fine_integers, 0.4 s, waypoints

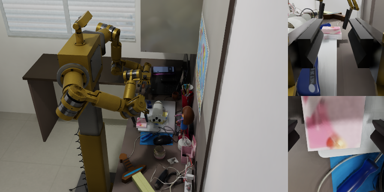R 311 -31 53, 24 1 -97, 97 0 24, 77. L 296 256 123, 0 -100 -3, -100 0 -1, 29. Camera 485 -1560 1322, -8 82 -56, 100 10 0
31083,-3094,5256,20983,21036,2661,7749,29634,25647,12279,12272,-12398,11983,2859

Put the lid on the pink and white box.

31413,-3204,3239,20974,21010,2596,7944,29651,25627,12282,12276,-12392,11979,3028
